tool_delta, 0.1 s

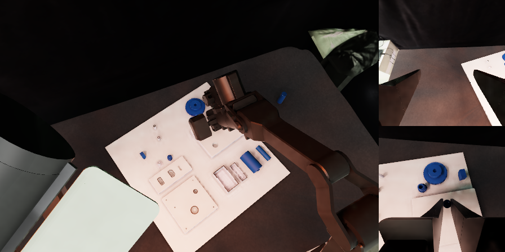R 72 704 354, -24 85 46, 89 0 45, 10. L -304 499 101, -24 67 70, 95 1 32, 86. Camera 778, 0 91 42, 100 1 0

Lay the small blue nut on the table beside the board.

R506499492500500500492 L500500500500500500500
